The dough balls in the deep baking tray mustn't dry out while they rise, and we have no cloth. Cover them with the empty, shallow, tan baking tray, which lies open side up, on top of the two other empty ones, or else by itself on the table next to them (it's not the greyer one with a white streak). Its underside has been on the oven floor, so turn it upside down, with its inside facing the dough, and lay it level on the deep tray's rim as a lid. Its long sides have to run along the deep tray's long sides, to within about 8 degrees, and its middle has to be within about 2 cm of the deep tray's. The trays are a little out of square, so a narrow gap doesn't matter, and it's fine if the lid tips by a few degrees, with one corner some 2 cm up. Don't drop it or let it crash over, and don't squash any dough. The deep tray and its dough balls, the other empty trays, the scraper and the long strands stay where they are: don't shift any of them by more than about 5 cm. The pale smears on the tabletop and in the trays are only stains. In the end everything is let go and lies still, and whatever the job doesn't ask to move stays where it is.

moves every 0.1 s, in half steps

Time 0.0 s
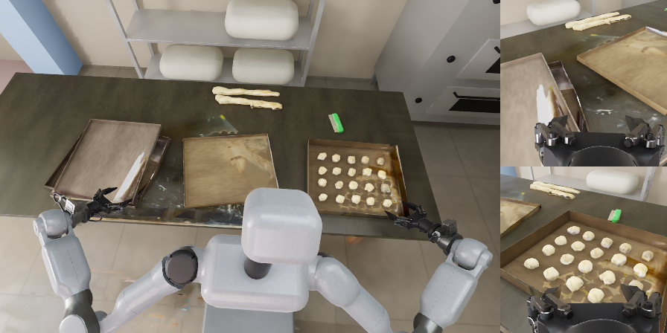C560 R651767356464558573589497546090e624745230 L370768369544558569583503444089e381741244

R483500511502498498500
R467500520502496498500
R446502531504492498500e502476492
R438502538504490496500e505468490
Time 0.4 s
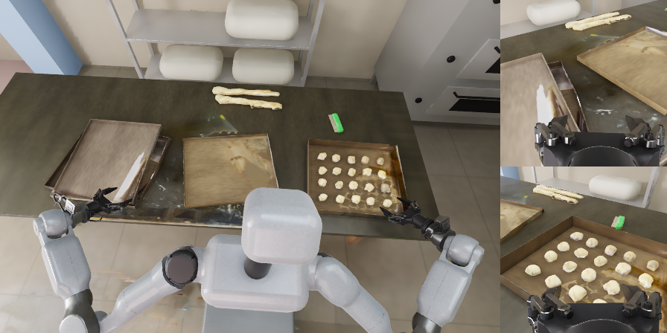C560 R644766361464556574588494548090e624744229 L370768369544558569583503444089e381741244

R447510525500492496500
R445506527502492496494
R440504533504492496494e506486502
R430502538504490496500e510482505
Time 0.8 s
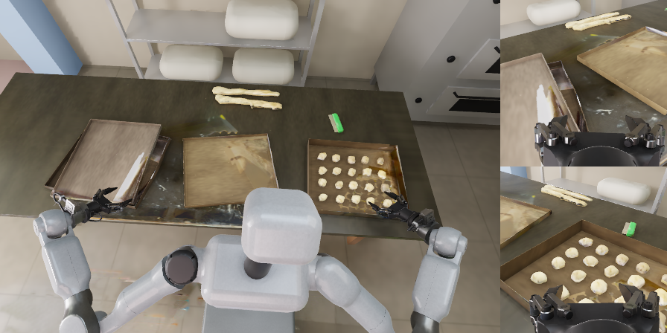C560 R633767367462556573585490552085e625742229 L370768369544558569583503444089e381741244

R453506523500492496500
R453504525502492496500
R446502533504492496500
R428502538504490496500
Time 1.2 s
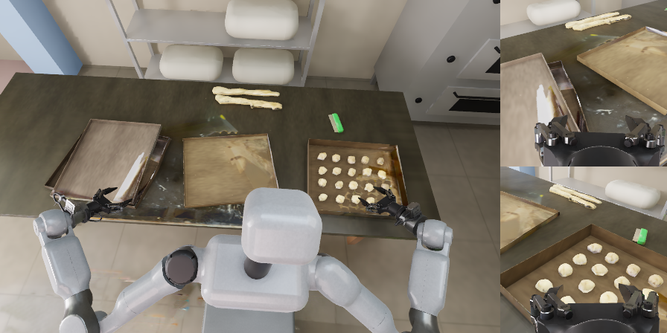C560 R624768373460556573582487556085e627740231 L370768369544558569583503444089e381741244

R453500525504492498500
R451500525504492498495e513482511
R446502533504492496495e519478517
R428508536502488494500
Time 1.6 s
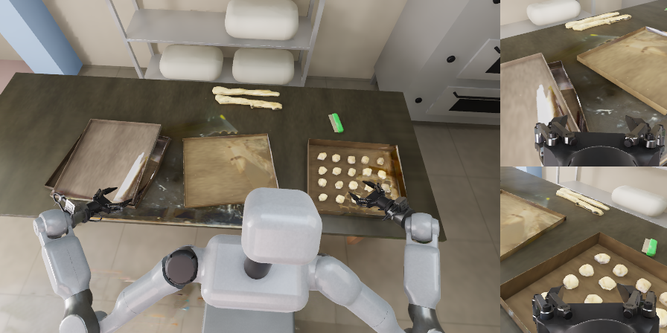C560 R614768379458555572579483559081e629738234 L370768369544558569583503444089e381741244

R451504523502492496500
R451502523502492498500
R444502533504494498500
R428502538504490496500
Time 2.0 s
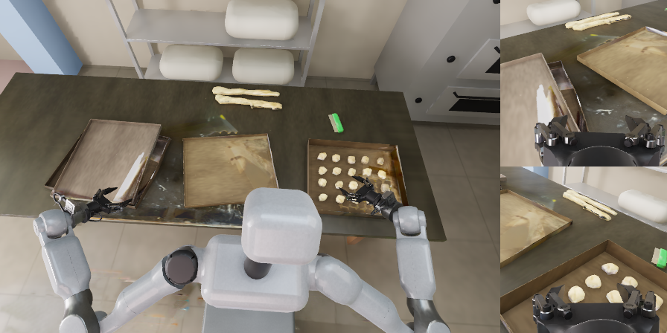C560 R604769385456554572576480562080e633737239 L370768369544558569583503444089e381741244

R449502523502492496500e519480525
R451502525504492496495e520478527
R444504531504492496495
R428504536504488496500
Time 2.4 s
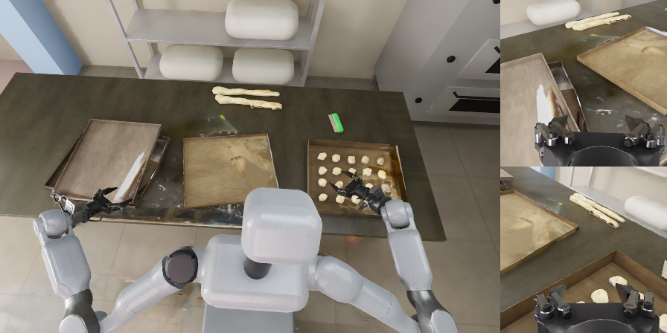C560 R594769391454554571573476565076e637734245 L370768369544558569583503444089e381741244

R451502523502492496500
R451502523502492496500
R442502533504492496500
R428504536504488496500
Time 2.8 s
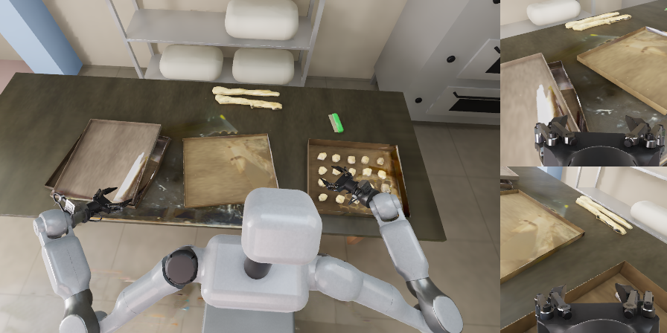C560 R585770398453553570569473567076e641731253 L370768369544558569583503444089e381741244

R449502521502490498500
R451502523504492496494
R442502533506492496494
R426504534504488496500
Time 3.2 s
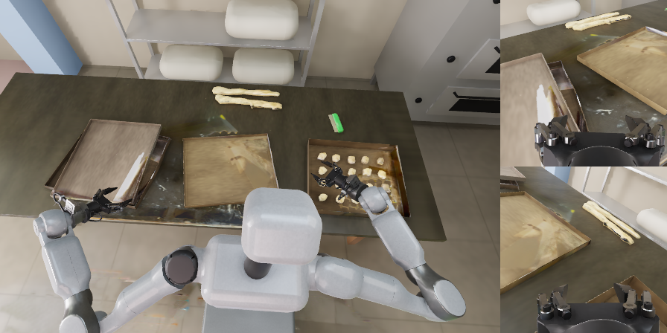C560 R575770404451553569565469570071e644727263 L370768369544558569583503444089e381741244

R451504521502492496500
R451504523502492496500
R442504533504490496500
R430506536504488494500
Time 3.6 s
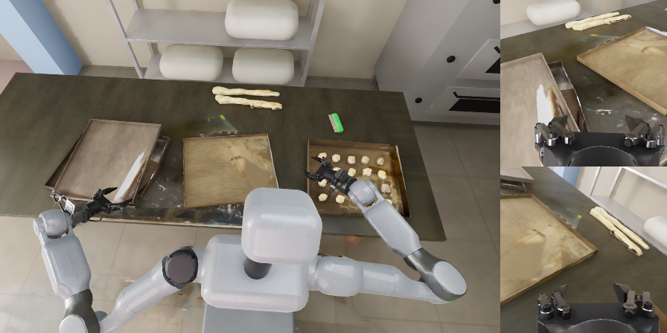C560 R564770410448552568560466572071e646722275 L370768369544558569583503444089e381741244

R457508522502492496500
R453508523502492496495
R448510533504492496495
R430510536504488494500
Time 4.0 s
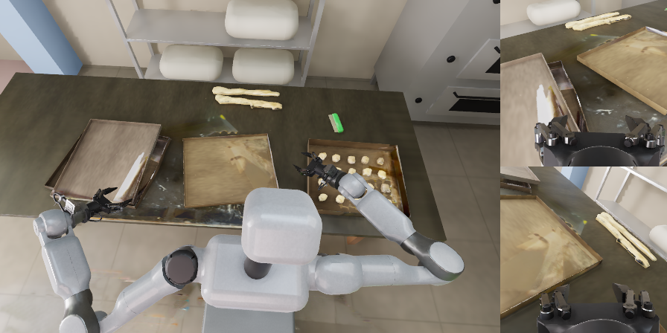C560 R554771416446552567555462574067e646717288 L370768369544558569583503444089e381741244

R455510521502494496500
R453508523504492496500
R446510531504492496500
R434510536504490494500
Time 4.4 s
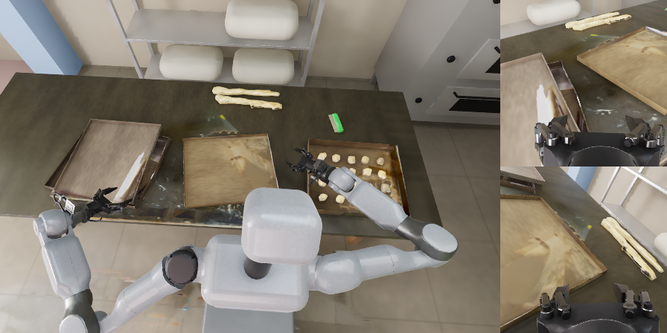C560 R545773422445552565551459576066e644713301 L370768369544558569583503444089e381741244

R453508521502492496500
R453506525504492496494
R446506535504492496494
R432506538506488494495
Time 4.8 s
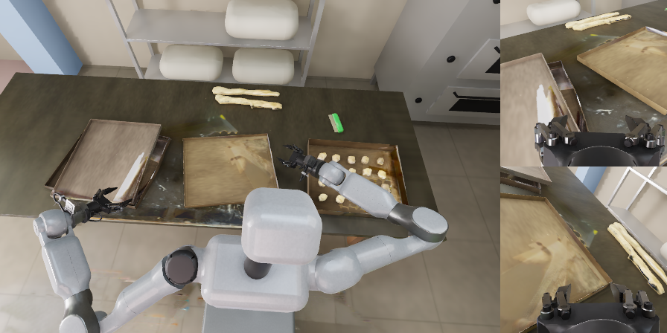C560 R535774427443552564545455577061e641710314 L370768369544558569583503444089e381741244

R453504525504492496500
R453506525504492496500
R444508533504492496500
R432508538506490494500e462502570
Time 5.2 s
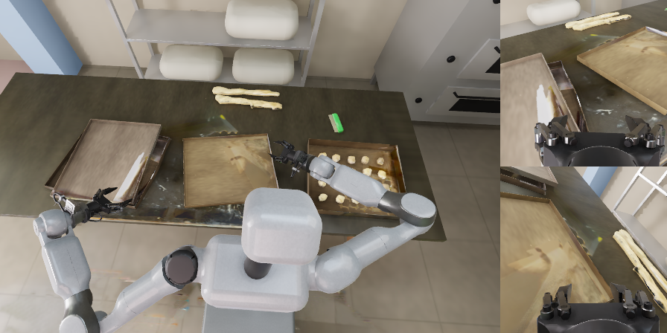C560 R525775433441552562539452578060e635708325 L370768369544558569583503444089e381741244

R453504523504492496500e474506544
R455508525504492498494
R446510533506490496494
R432512538506488494500
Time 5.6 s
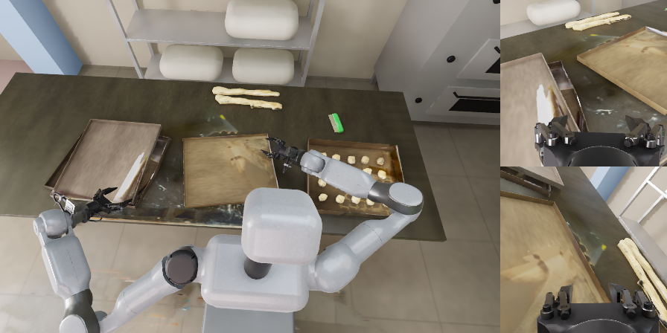C560 R516777439439552560533448579055e629709335 L370768369544558569583503444089e381741244

R451506523504492496500
R453508523504492496500
R446510531506490494500
R432512538506488494500
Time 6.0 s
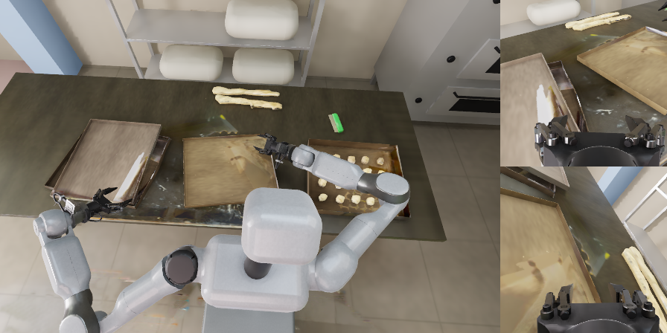C560 R506779445437552558526444579055e621709344 L370768369544558569583503444089e381741244

R451506523504492496500
R453510523504490496493
R444512531506488494493
R434516538506488494495
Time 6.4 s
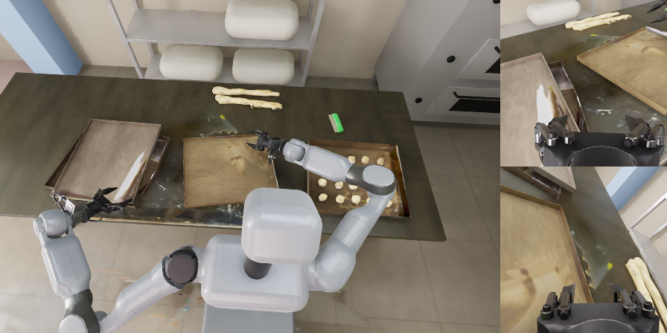C560 R496781451435552555519440578049e612709352 L370768369544558569583503444089e381741244

R453512521504492496500
R455514523506490496495
R446516531508488494495
R436524536506486492500
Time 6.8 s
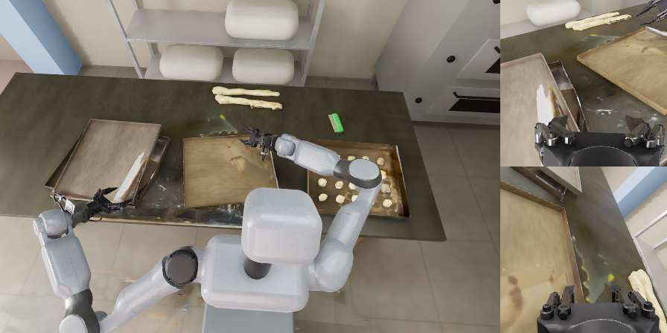C560 R486783457433552553511437577045e602710358 L370768369544558569583503444089e381741244

R453518519504490494500
R463518520504492494500
R463520522506490494500
R461520522506490494500e457520520
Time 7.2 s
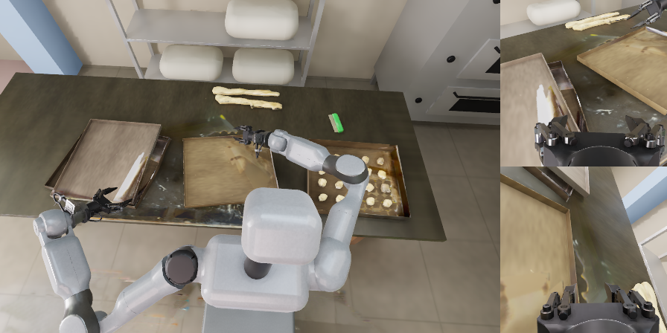C560 R479786462432554550503433575044e593712363 L370768369544558569583503444089e381741244

R465518514504492496500
R473510512502494498500
R478508509502494498494
R482506509502496498494
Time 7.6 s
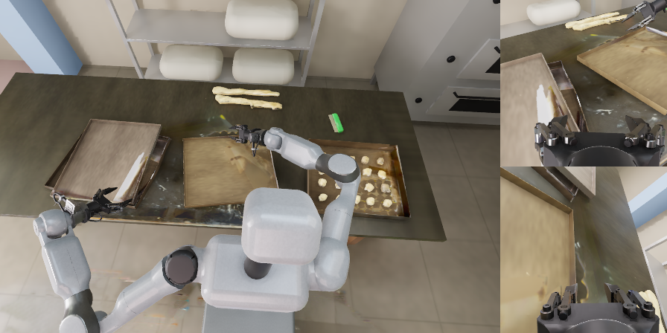C560 R474788464431554548498432573041e588715365 L370768369544558569583503444089e381741244

R486510507502496498495
R486510505502496498500
R490510505502496496500
R488508503
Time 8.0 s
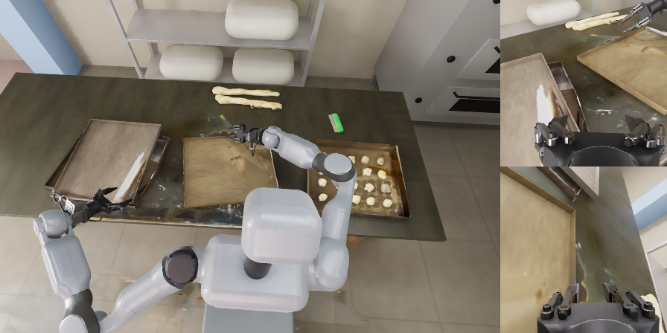C560 R472789466431554547495431572038e585716366 L370768369544558569583503444089e381741244

R488508505502496498500e490516503
R490508503e494518502
R494504500
hold
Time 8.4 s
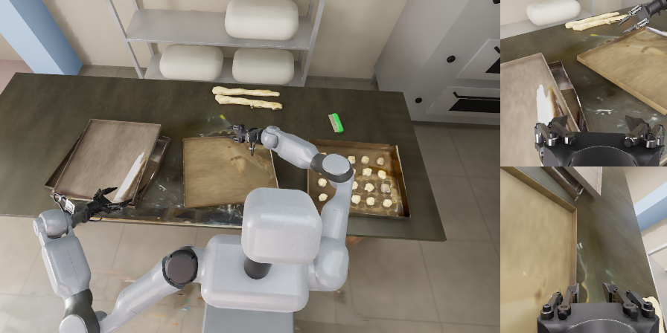C560 R471791466431555547494431572038e584718367 L370768369544558569583503444089e381741244

hold
hold
R496518504
R496538508
R498548508500500500494
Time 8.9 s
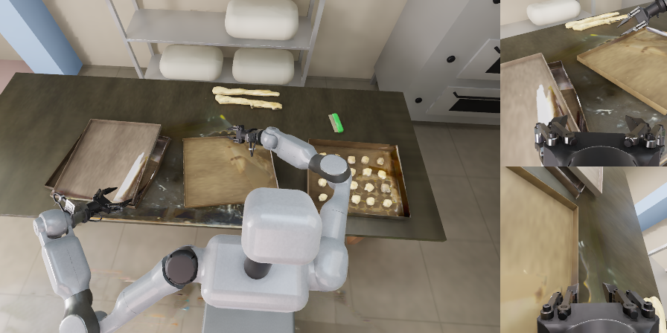C560 R470795467430554547494431572037e582720367 L370768369544558569583503444089e381741244

R500548506500500500494
R500538506500500500490
R500532506500500498493
R498524506500500498484
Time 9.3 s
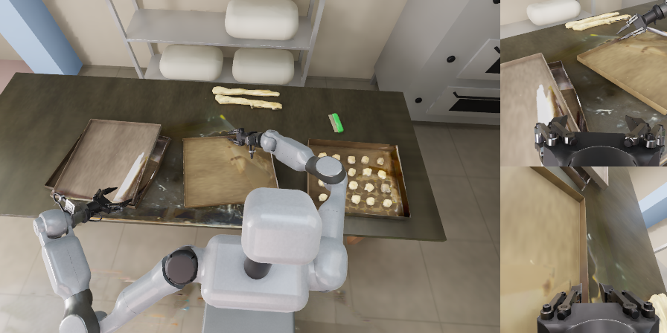C560 R470801469430555547493431572026e580725367 L370768369544558569583503444089e381741244

R498520506500500500487e494526498
R498518504500500500485e498528498
R500516504498502502491
R504508500498502500493
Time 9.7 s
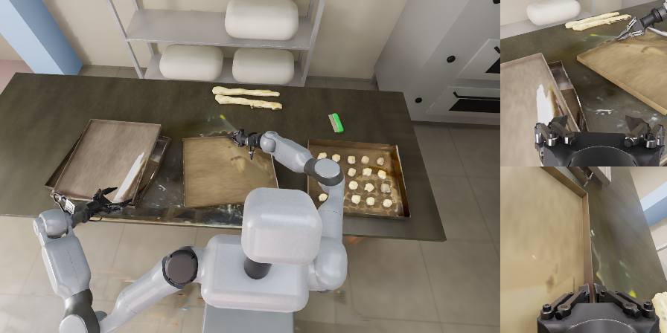C560 R470804469430555547494431572009e579728367 L370768369544558569583503444089e381741244

R506502494496502498500
R515500483492504498500
R523500475490506497500
R530502468484508495500
